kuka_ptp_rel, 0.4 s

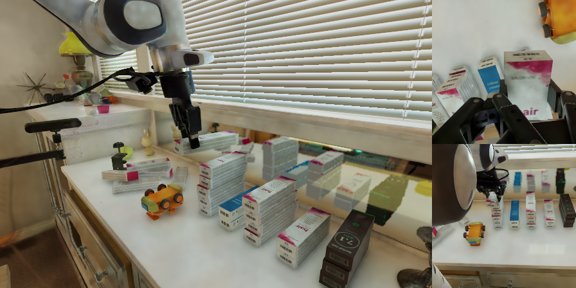R joints 0 -7 1 -130 -4 132 18, 539 -4 230, 15 -6 -99, 23 97 -2, 46. Camera 215 -469 388, 63 72 -28, 75 -66 -2

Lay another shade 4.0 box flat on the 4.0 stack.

PTP_REL {A1 -0.02, A2 4.46, A3 -0.03, A4 2.79, A5 1.50, A6 1.48, A7 -7.92}
GRIP(6.5)
